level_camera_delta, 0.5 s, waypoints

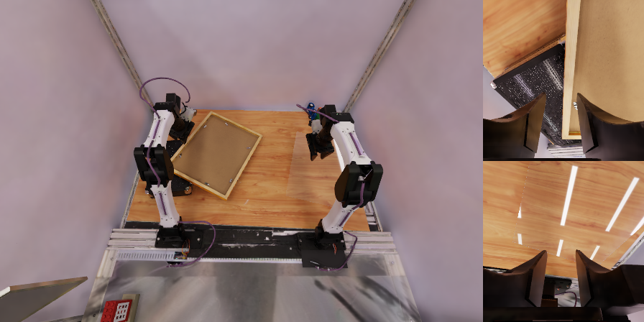R 324 807 500, -4 98 17, 98 1 18, 42. L -315 825 620, 0 96 29, 89 13 -43, 45. Camera 959, -2 86 51, 100 2 0

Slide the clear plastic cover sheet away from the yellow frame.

R468525475497510499501 L500500500500500500497
